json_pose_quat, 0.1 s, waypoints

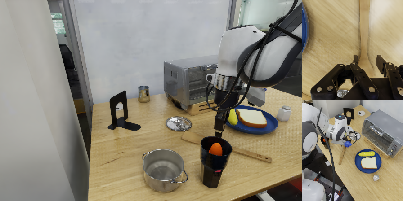R 483 38 66, -1 0 -100, -21 98 0, 43. Camera 304 548 417, 66 -63 -42, -70 -72 -3
{"arm": {"position": [0.483, 0.038, 0.066], "rotation": [0.003, 0.106, -0.994, 0.001], "gripper": 0.043}}

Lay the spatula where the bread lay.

{"arm": {"position": [0.483, 0.038, 0.061], "rotation": [0.003, 0.114, -0.994, 0.002], "gripper": 0.042}}
